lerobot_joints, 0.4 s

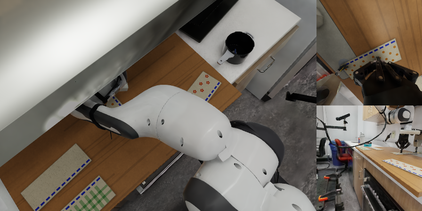R joints -3 41 8 -76 -6 117 -55, 734 37 61, -1 0 -100, -87 49 1, 0. Camera 325 141 907, 28 -26 -93, -68 -73 0
{"j1.pos": -3.0, "j2.pos": 41.2, "j3.pos": 8.1, "j4.pos": -76.2, "j5.pos": -5.6, "j6.pos": 116.7, "j7.pos": -55.1, "grip.pos": 1}

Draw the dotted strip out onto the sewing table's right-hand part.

{"j1.pos": -2.9, "j2.pos": 32.6, "j3.pos": 5.6, "j4.pos": -93.6, "j5.pos": -3.6, "j6.pos": 125.6, "j7.pos": -41.0, "grip.pos": 0}
